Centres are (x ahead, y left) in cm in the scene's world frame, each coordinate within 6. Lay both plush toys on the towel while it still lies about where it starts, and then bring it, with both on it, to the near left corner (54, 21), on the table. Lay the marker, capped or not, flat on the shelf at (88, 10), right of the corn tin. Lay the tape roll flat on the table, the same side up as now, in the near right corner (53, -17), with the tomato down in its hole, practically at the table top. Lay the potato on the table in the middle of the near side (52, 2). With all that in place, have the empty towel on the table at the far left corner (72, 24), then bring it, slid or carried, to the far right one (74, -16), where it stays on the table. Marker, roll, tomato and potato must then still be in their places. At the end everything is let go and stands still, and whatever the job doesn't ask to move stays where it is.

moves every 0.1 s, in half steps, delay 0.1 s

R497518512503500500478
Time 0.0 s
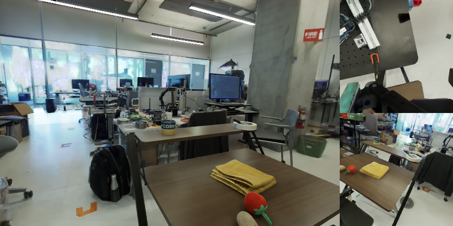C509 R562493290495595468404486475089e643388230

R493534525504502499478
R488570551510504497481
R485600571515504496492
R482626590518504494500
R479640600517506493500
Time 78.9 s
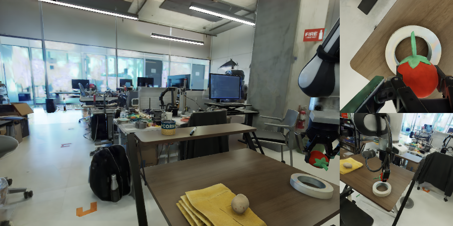C509 R627562382500600500409500541046e621414302

hold
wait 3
R500522500
R497542500
R496568501
R494590502
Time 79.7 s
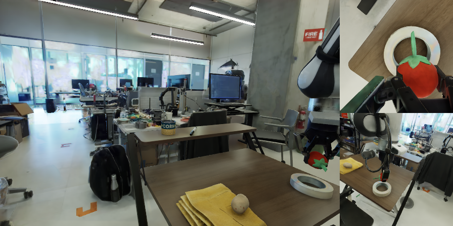C509 R626565381500600500409500541046e621415303

R496588505
R498576511
R501558514
R499544516
R499530516
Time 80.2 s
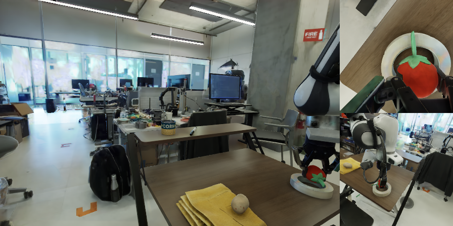C509 R626576381501600499409501541046e620421308

R500520513
R498514511
R499512508
R499512508501500502518
R499514508501500502518
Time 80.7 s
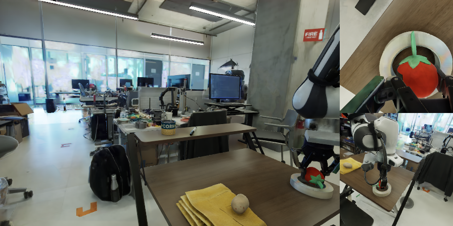C509 R626577381500600500409501541047e620423309

R500514507501500502518
R501510504500500500517
R500506503500500500509
hold
hold
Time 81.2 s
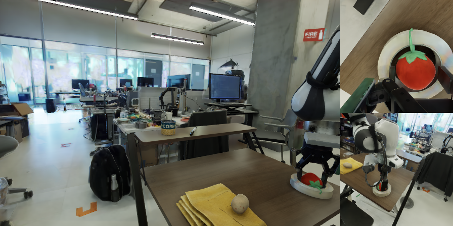C509 R626579382500600500409500541064e620424310

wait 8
R500476497
R500452497500504500500
R488416491500508500500
R479384481497512500500
R438388456496516501500
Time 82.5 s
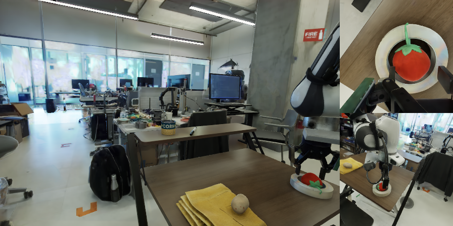C509 R625573385500600502409499542064e619421307

R402402435494518499500
R370434415496520498500
R353460402495520496500
R349476400495520494500
R353482405495520494500
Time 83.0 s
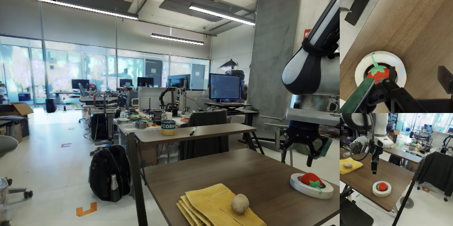C509 R599561374497600501414497550064e611411295

R359480413498520494500
R362478418498520494500
R364476421501520494500
R364476424501522494500
R375478428498520494500
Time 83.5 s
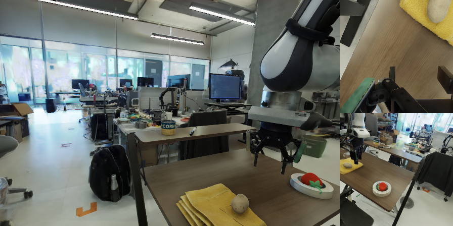C509 R569559359498600500419498558064e601410285

R384480437498518494500
R415484456498516494500
R443486473498514494500
R477492489500510493500
R500496500498508491500
